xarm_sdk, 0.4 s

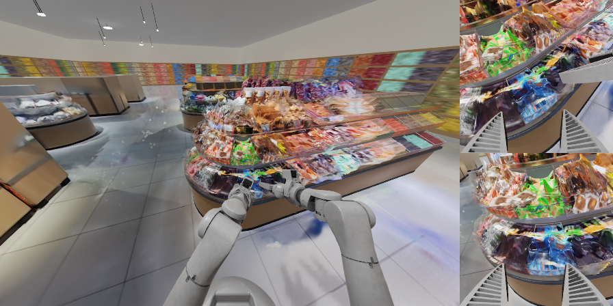R 557 -192 1021, 79 24 -57, 18 -97 -16, 83. L 512 -61 1024, 79 -25 -57, -42 -89 -20, 80. Base. Camera 53 25 1551, 84 -1 -54, 0 -100 1
right.set_servo_cartesian([557.3, -192.0, 1020.7, -164.0, -54.0, -2.8])
right.set_gripper_position(585)
left.set_servo_cartesian([511.5, -60.8, 1023.5, -160.7, -53.2, -40.9])
left.set_gripper_position(568)
base.move(0.0, 0.0, 0.0)

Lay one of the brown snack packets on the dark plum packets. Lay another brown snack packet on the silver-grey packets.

right.set_servo_cartesian([557.3, -191.9, 1020.7, -164.1, -54.1, -2.7])
right.set_gripper_position(584)
left.set_servo_cartesian([511.5, -60.6, 1023.4, -160.9, -53.1, -40.8])
left.set_gripper_position(565)
base.move(19.5, -0.1, 0.1)
